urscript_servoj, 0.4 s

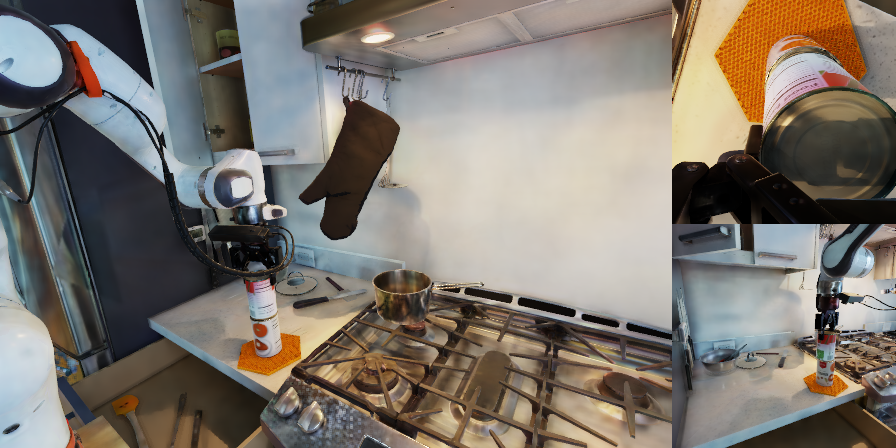R joints 3 0 9 -132 1 133 -10, 502 114 211, 0 1 -100, -36 93 1, 75. Camera 0 -563 563, 76 61 -25, 61 -79 -8
servoj([0.0530, -0.0055, 0.1645, -2.2955, 0.0238, 2.3147, -0.1750])
rq_move(37)

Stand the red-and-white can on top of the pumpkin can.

servoj([0.0535, -0.0144, 0.1651, -2.3066, 0.0158, 2.3173, -0.1669])
rq_move(154)
